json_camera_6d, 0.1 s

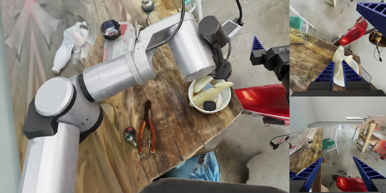R 353 -163 576, 1 -78 63, 98 -12 -16, 103. L 219 -87 655, 53 0 85, 66 63 -41, 25. Camera 714, -18 -39 -90
{"right": {"position": [0.353, -0.163, 0.576], "rotation": [-0.198, -0.616, -0.762, 0.980, -0.117, -0.160], "gripper": 0.103}, "left": {"position": [0.219, -0.087, 0.655], "rotation": [0.540, -0.774, -0.331, 0.658, 0.634, -0.407], "gripper": 0.025}}

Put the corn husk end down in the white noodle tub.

{"right": {"position": [0.353, -0.163, 0.576], "rotation": [-0.198, -0.616, -0.762, 0.980, -0.117, -0.160], "gripper": 0.103}, "left": {"position": [0.223, -0.084, 0.672], "rotation": [0.538, -0.776, -0.329, 0.663, 0.631, -0.404], "gripper": 0.000}}
